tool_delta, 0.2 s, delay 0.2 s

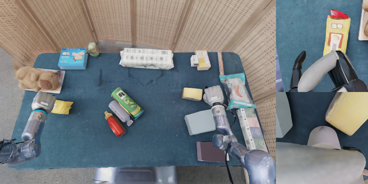R 433 817 287, 24 97 8, -33 0 95, 87, tips -33 82 128, -50 156 132, -43 84 83, -61 79 76, -73 80 61. L -454 721 189, -27 95 -15, 7 17 98, 84, tips 20 81 133, 31 154 141, 29 76 82, 46 81 73, 59 83 56. Camera 858, 0 93 36, 100 0 0

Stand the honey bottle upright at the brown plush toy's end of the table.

R497499476500499500508t500500500i500499500 L472497498495491510503t500500500i500499500
